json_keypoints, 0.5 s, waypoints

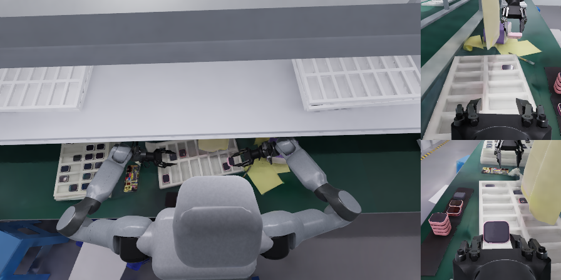R 378 -144 152, -8 80 -59, 99 12 4, 50. L 402 178 154, 8 -84 -54, -99 -12 3, 64. Camera 6 -33 1343, 39 1 -92, -2 -100 -2
{"right": {"points": [387.4, -240.4, 222.6, 343.2, -148.3, 150.6, 412.4, -139.6, 153.1]}, "left": {"points": [392.3, 278.5, 218.4, 360.3, 172.7, 155.5, 443.8, 182.5, 152.8]}}

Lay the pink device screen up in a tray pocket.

{"right": {"points": [414.3, -243.1, 201.8, 377.3, -184.5, 99.6, 434.2, -175.0, 100.7]}, "left": {"points": [428.7, 301.9, 195.8, 397.3, 223.5, 100.9, 479.9, 236.9, 99.3]}}
